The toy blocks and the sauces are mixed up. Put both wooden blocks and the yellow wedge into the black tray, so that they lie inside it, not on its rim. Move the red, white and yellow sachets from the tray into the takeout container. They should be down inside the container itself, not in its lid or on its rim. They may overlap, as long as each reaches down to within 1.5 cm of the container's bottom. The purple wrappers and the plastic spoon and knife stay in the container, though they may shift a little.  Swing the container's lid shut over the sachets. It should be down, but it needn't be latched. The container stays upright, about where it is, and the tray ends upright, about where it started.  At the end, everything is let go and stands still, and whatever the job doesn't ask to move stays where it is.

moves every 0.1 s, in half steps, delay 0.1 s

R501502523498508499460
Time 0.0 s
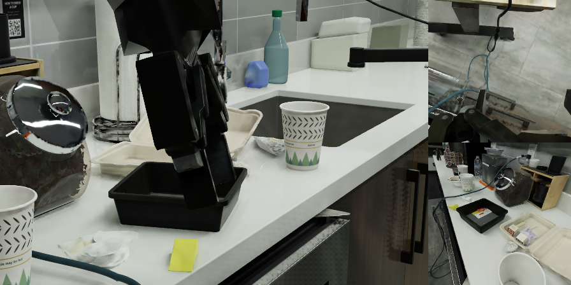C515 R499549370526595483483488402088e596447378

R505506546498518499460
R508510574496528498460
R510512591496534498461
R510510596496536500471
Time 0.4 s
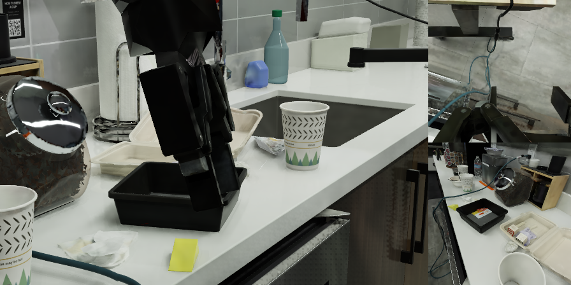C515 R500550378525594479473486405055e596447379

R510510596497538501481
R509512595497538501491
R509512595498538499500
R508514597498538499500
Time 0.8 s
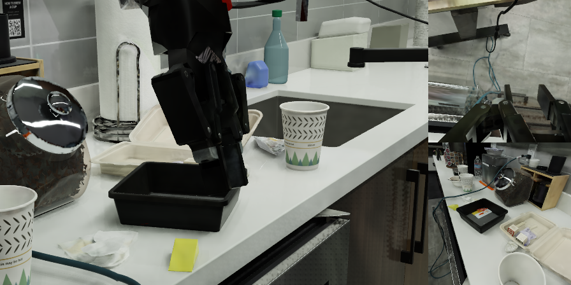C515 R502551392521593471455483412035e596447379

R506516600498538499500
R504516599498538499500
R503516601499538497500
R500514602499538497500
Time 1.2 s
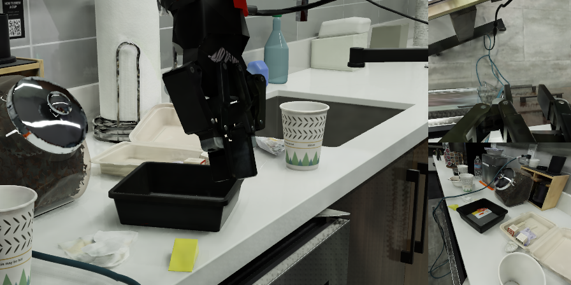C515 R504554406515592465440481423035e595447381

R498512603499538497500
R497512605499538497500
R496512606497538496500
R496510606497538496500
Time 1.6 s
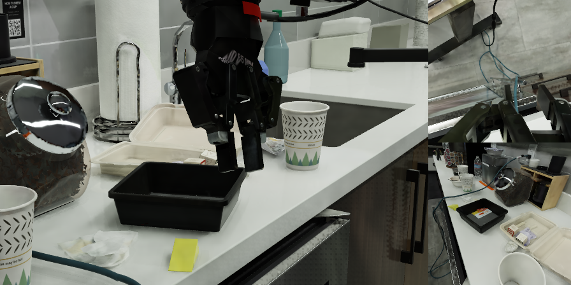C515 R506556420510592462426481435035e591447383

R494510605497540496500
R492510604495540497500
R490512604495540497500
R492512604495540497500
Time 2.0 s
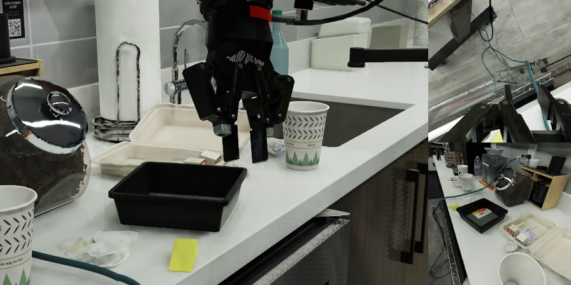C515 R508557435503591458415480451035e586447387

R493512607495540497500
R493512607495540497500
R492512609495540497500
R494512610495540497500
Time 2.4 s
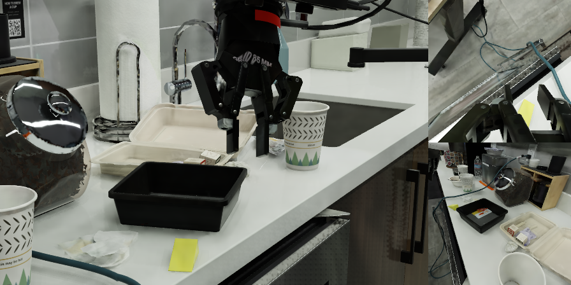C515 R509559449496590456407480468035e579448392

R495512608495540497500
R495512608495540497500
R497510609495540497500
R498510607493538496500
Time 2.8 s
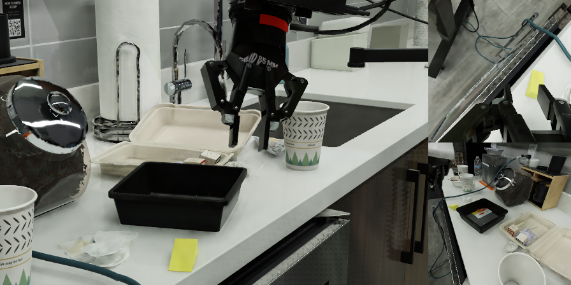C515 R510561463487589456403480487035e573450399

R498510607493542496500
R498510607491544495500
R497508587491536495500
R498510585490534497500
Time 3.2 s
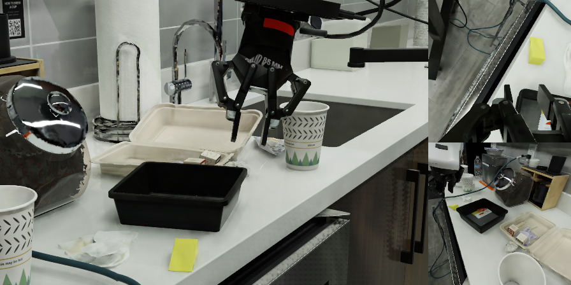C515 R511563478479588458402481508035e567453405

R495512586490534497500
R495518590492524498500
R496520588495514497500
R495522579495506497500
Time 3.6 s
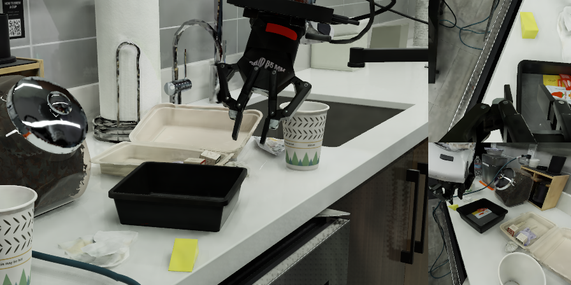C515 R512566489474587459404481521035e562457412

R491520568
R492516554
R492512545
R493508539
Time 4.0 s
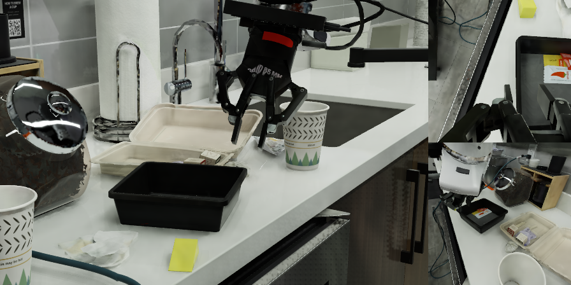C515 R512570497475588459404484523035e557461418

R492504532
R493504530
R492502528
R493504526
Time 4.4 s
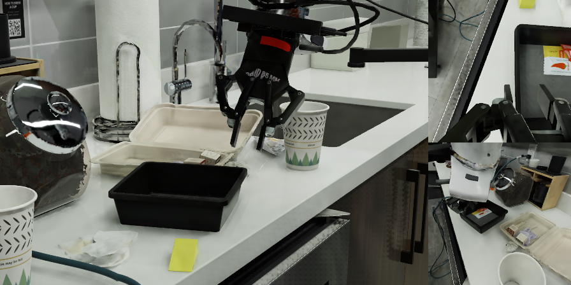C515 R511571500475588459404484523035e555464421

R492502523
R492500519
R493498512
R493496510
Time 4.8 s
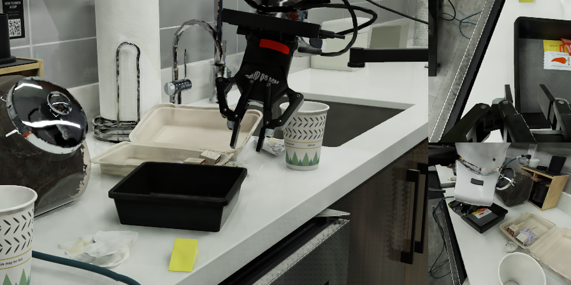C515 R511573503476588459404484523035e554466423

R494494508
R493492505
R493492505
R494494506
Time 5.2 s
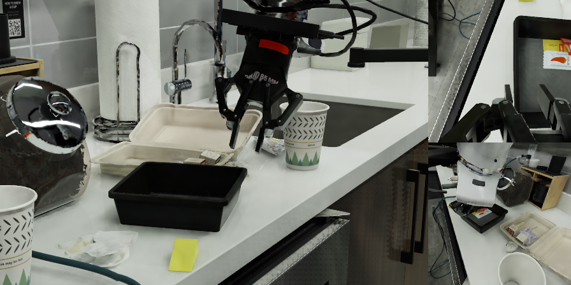C515 R511572503475587458404484523035e553466423

R497498505
hold
hold
hold
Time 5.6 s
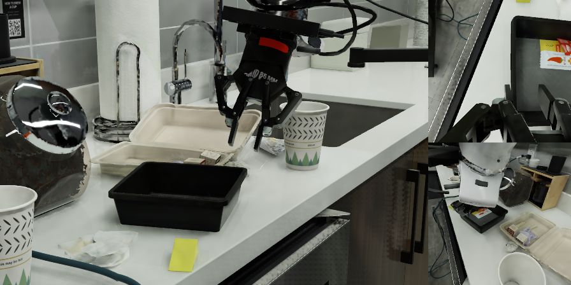C515 R511572504474587457404483522035e553467424

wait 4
R498514492
R496532486500502500500
R493550483
R494562481
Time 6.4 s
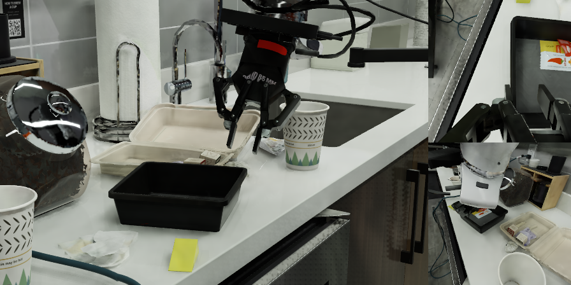C515 R510574502474586456404483523035e553468425

R496554486504504500500
R497550489504504500500
R496540491504502500500
R498536492505502498500
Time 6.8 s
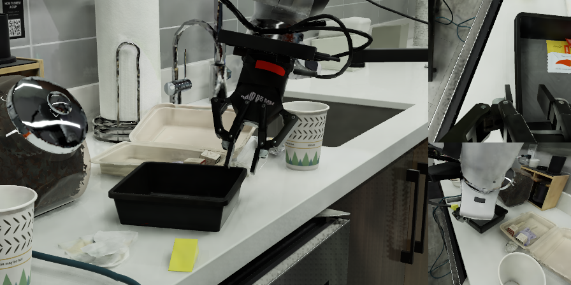C515 R509581501474586456404483524035e551469426

R497530494507502499500
R497528494507502499500
R497528494
R498528495
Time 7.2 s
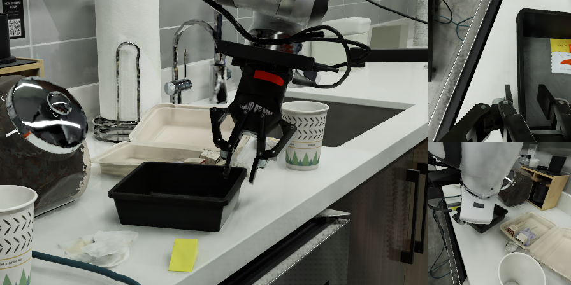C515 R509584500474586456404483524035e551470426

R498530495
R500526496
R499520497
R499516497
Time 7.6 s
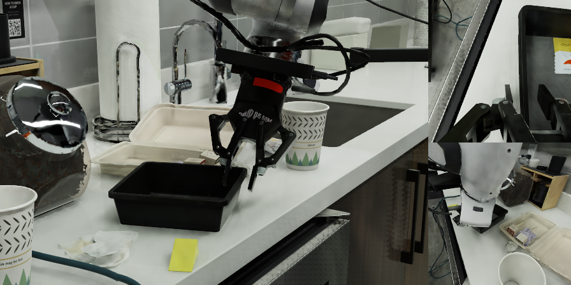C515 R508587499474586456404483524035e550470426

R499512497
R501510498
R501510498
R502508496
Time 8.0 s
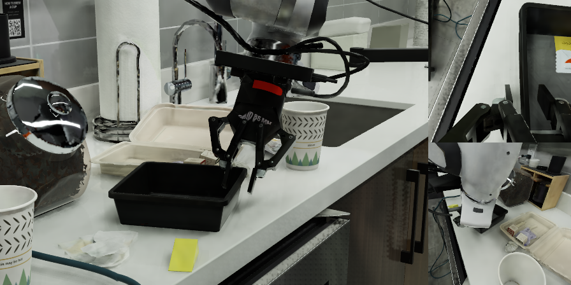C515 R508588500474587457404483524035e550470426

R500502496
R502496496
R501492498
R503490499
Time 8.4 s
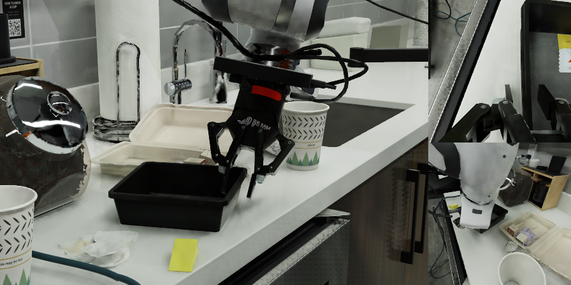C515 R508589499474587458404483524035e550470426

R503492499
R503496499
hold
hold
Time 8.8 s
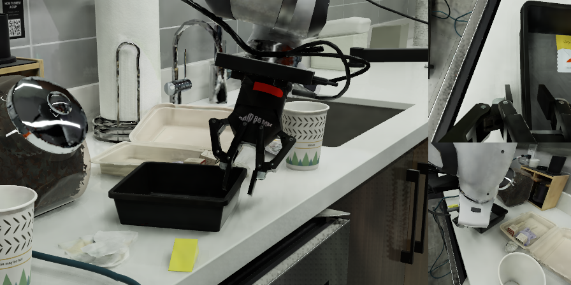C515 R508588499474587459405482524035e550469425

hold
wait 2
R499500502500500500465
R499500502500500500465
R499500502500500500469
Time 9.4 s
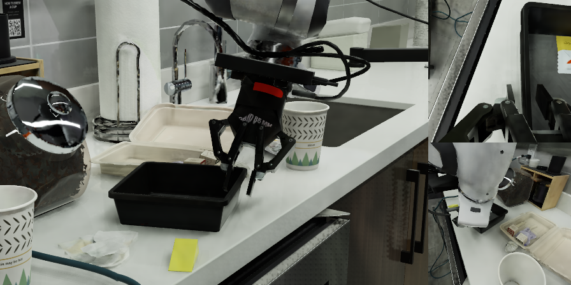C515 R508588499474587458404483524022e550469425

R499500502500500500479
R499500502500500500489
R499498502500500500493
R504476502501500498493
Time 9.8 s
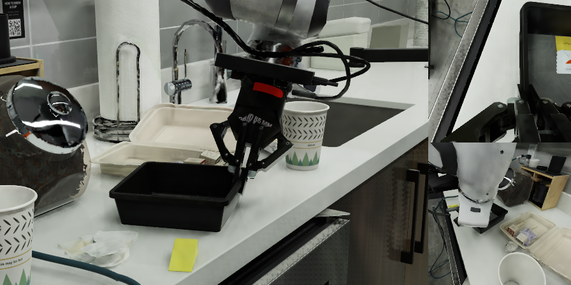C515 R508588499474587459404483524008e551469425

R508452502503500499493
R512416504505500498493
R516386504506500497493
R514382512515500490493
R512388520522500484493
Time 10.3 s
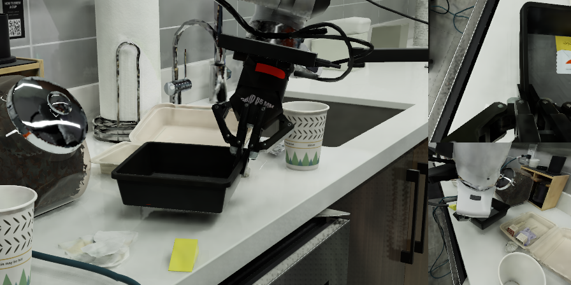C515 R510577502474589464404481522008e553465421

R505408534530500477493
R500426547539500473493
R494440562544502471493
R493446569546502472493
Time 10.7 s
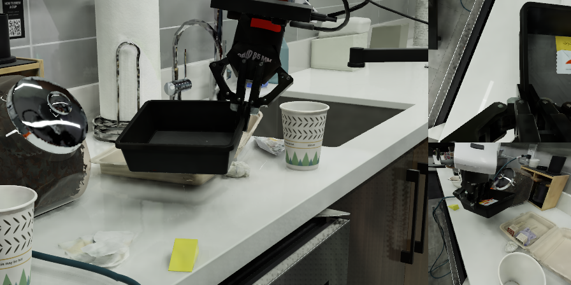C515 R509564509484597480402488518008e556460415

R494448576546502472493
R495448583546502472493
R497460562534502479493
R494462567535502480493
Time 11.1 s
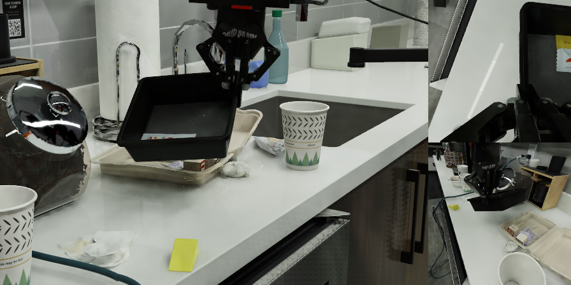C515 R508557520496600502401496515008e555458411

R495460579538502479493
R497468566532502483493
R490468574533502481493
R487468588536502478493
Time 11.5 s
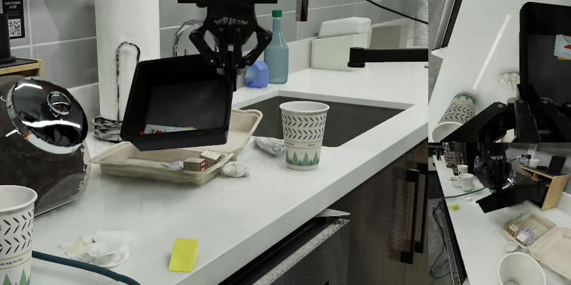C515 R507552528503598518401500514008e553459410

R488476582533502481493
R484476591535502480493
R483476595536502478493
R486476590535504480493
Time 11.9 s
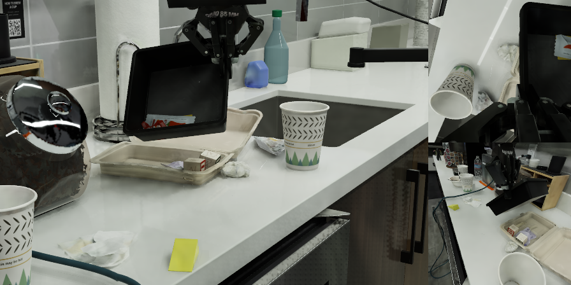C515 R505549538510594533401506513008e550461411

R485478585533504481493
R487478577530502482493
R488480570527502483493
R489480564525502486493
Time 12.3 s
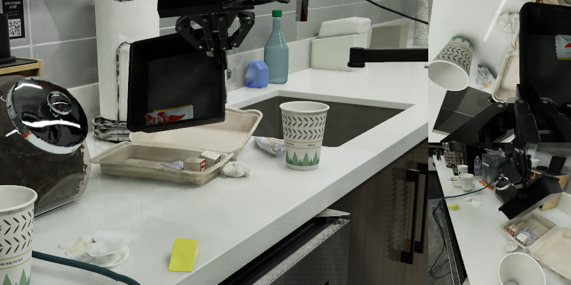C515 R504546547516588545402511514008e545464412

R491482556523502487493
R493486544516502491493
R493488539514502491493
R492486536514502491493
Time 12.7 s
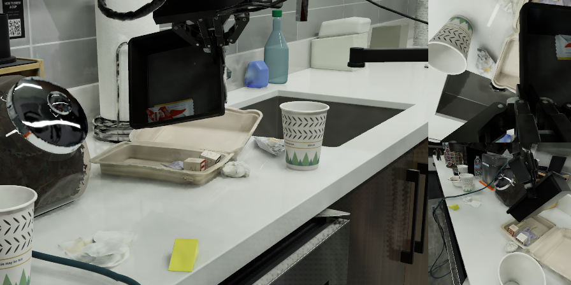C515 R503545551519584551402514515008e542466413

R493486539515502492493
R493486539515502492493
R493488539515502492493
R494490533514504491493
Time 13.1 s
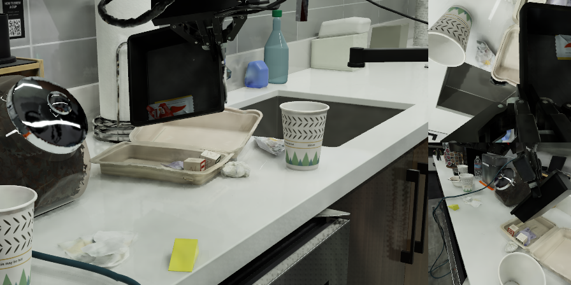C515 R503544554521581554402515515008e540468413

R492492528511504492493
R493492521510502494493
R494492520507502495493
R497492519506502497493
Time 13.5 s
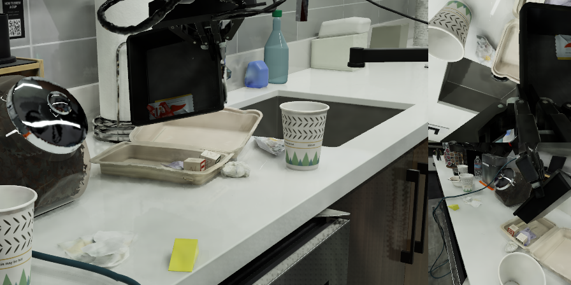C515 R502544555522580556403516516008e539469414

R497492519506502497493
R499494515506502497493
R499498511
R501500507
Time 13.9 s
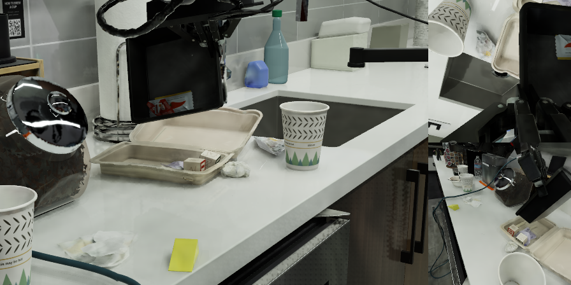C515 R502543557524578558403517517008e538470414

R500500504
hold
hold
hold
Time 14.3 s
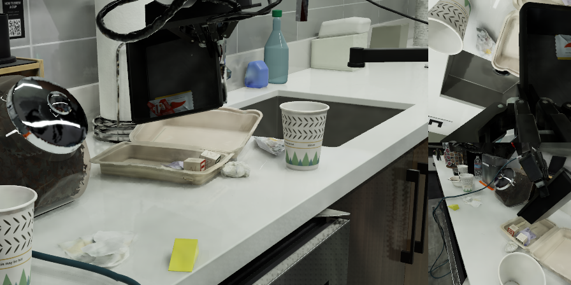C515 R502543558524578558403517517008e538470414

hold
hold
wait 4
R490508497506500497493
R479516498514500494493
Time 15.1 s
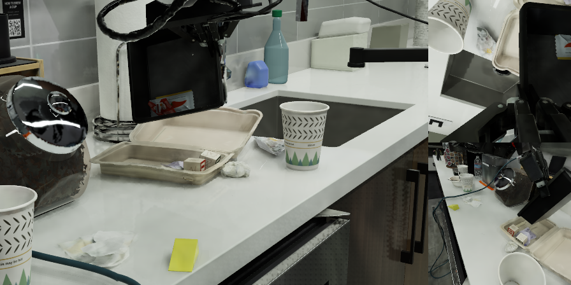C515 R502543558524577559403517518008e537471414

R467526498523500490493
R461536497530500486493
R462540496533500484493
R466538496536500483493
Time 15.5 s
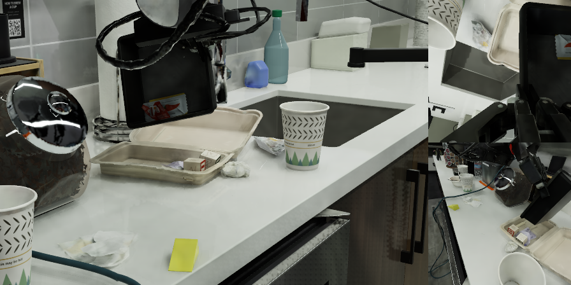C515 R496546558528568567404520519008e532475412

R475530491536500483493
R484522487538500484493
R491512479538500484493
R492504473538500484493
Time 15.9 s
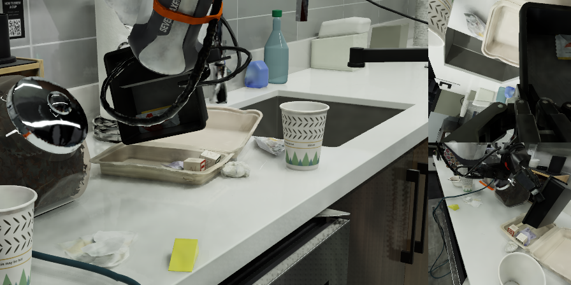C515 R492552556533553578406525523008e522482405

R492498468535500485493
R494492469533500486493
R496488473529500488493
R500486482522500493493
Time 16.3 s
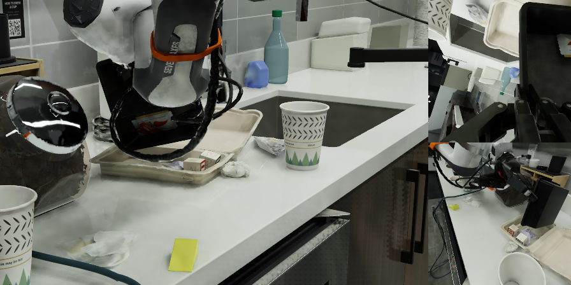C515 R489553551537538585408528527008e514489397

R503486486519500494493
R504484488517500493493
R503484486517500493493
R502486483517500493493
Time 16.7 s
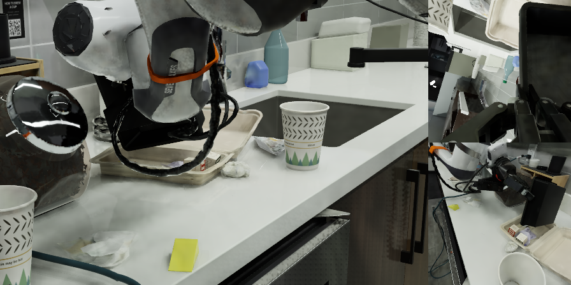C515 R488553549538531587409529529008e511494392

R502486483516500495493
R505486487512500495493
R509484491508502498493
R512484495505502498493
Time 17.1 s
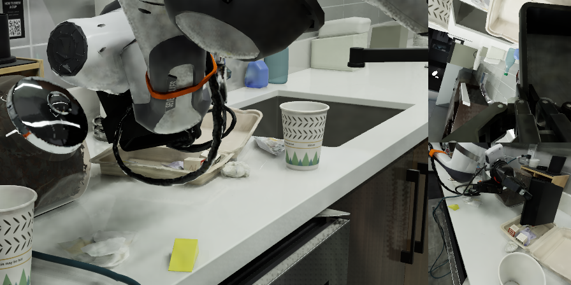C515 R487554547538526589409529530008e509498390

R514482496
R512482495
R510486494
R506492494
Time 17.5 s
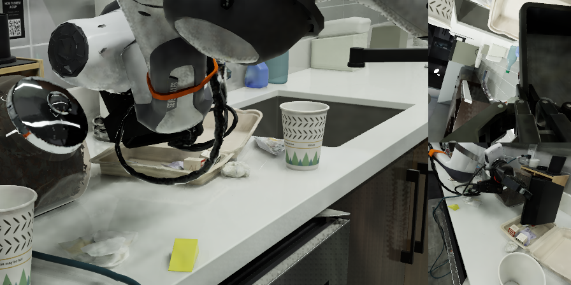C515 R488552547538524589410529531008e509498389

R503498495
hold
hold
hold
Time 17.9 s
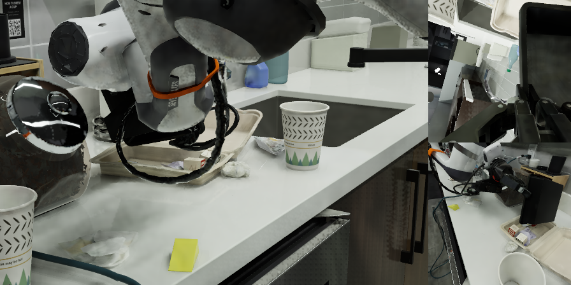C515 R488551547539524589410529531008e509498388

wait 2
R507478508494500503493
R518458514485500508493
R533430515470500514493
R544414514456498520493
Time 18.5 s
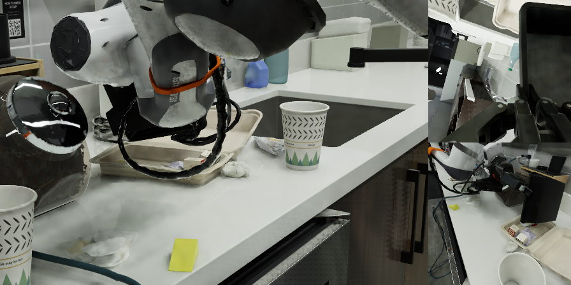C515 R490547548539525589410529532008e511493389

R547430497446498526493
R543456480438498531493
R526492459435496533493
R513514446435496533493
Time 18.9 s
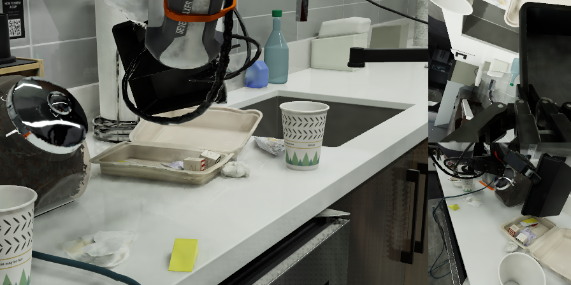C515 R499536550537546581407525528008e523477395

R505526435436496532493
R503528429438494531493
R504530428440494532493
R505528426440494532493
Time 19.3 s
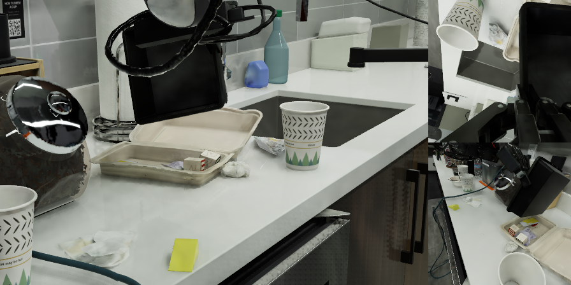C515 R502541543530570565405519523008e536465400

R507524427442494533493
R507522427443494531493
R504520428445494532493
R504518428445494532493
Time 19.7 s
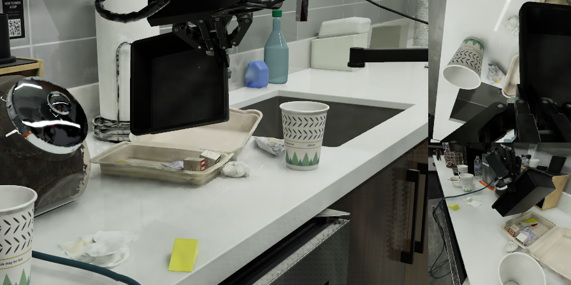C515 R506546535520588543403512520008e545460404

R501518430446492533493
R499514434446492533493
R495514432449494532493
R494516429449494532493
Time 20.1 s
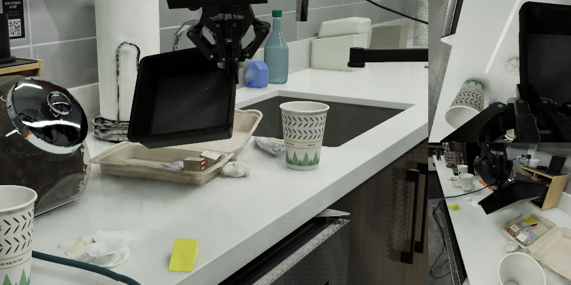C515 R509552526508598518402504519008e551458407

R493522424449494532493
R491526418451494533493
R488530419451496533493
R487534418453496534493
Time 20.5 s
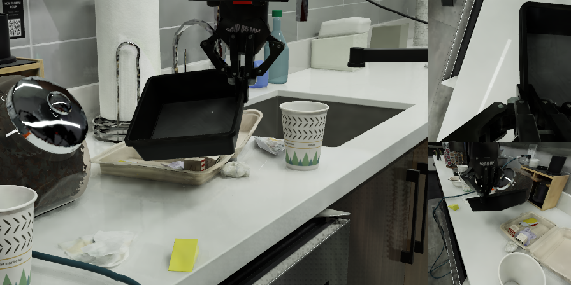C515 R511558515495600493402497520008e553459410

R486538420453496534493
R487544423453496534493
R485548433456498531493
R483552443459498530493
